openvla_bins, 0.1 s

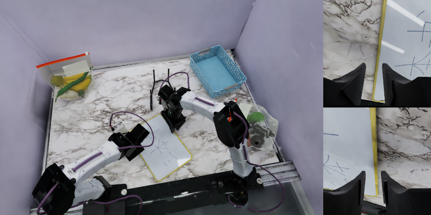R 63 107 1007, -16 53 84, 83 -39 40, 29. L -122 208 937, -8 15 99, 78 -61 15, 32. Camera 971, -1 -48 -88

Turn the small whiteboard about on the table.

127 128 129 128 128 128 79 129 131 129 126 130 128 89
